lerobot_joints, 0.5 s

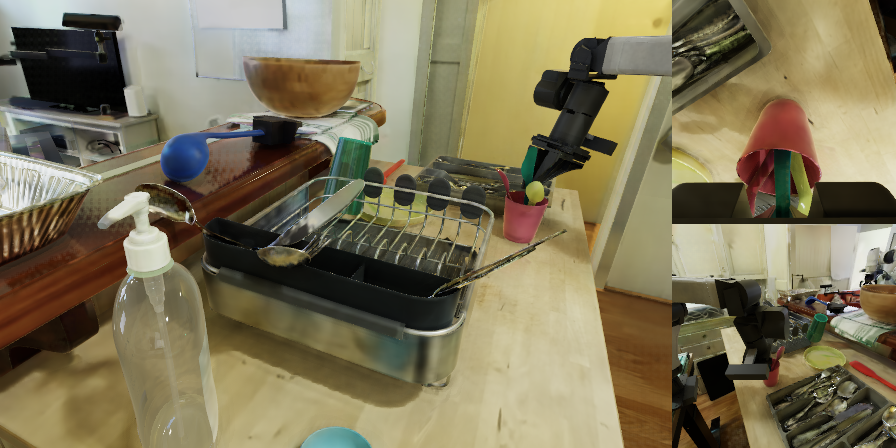R joints -42 118 114 -85 -19 82, 353 -192 118, 22 22 -95, -82 57 -6, 10. Camera 382 619 380, 37 -82 -44, -91 -42 2
{"j1.pos": -42.2, "j2.pos": 118.1, "j3.pos": 114.4, "j4.pos": -85.2, "j5.pos": -18.5, "j6.pos": 82.2, "grip.pos": 13}

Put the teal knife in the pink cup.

{"j1.pos": -42.8, "j2.pos": 120.2, "j3.pos": 116.6, "j4.pos": -85.9, "j5.pos": -19.7, "j6.pos": 81.3, "grip.pos": 0}
